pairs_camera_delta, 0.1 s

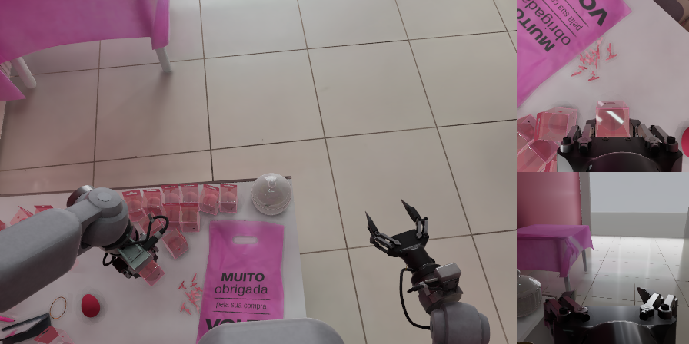R 286 81 1038, -30 -71 64, 95 -29 12, 88. L -255 220 1050, 7 49 87, -69 65 -31, 42. Camera 1116, -1 -44 -90

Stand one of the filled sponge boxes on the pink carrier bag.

L: position x=+48 y=+31 z=-16 rotation rx=+0.0 ry=+2.0 rz=+4.0 grip=-7
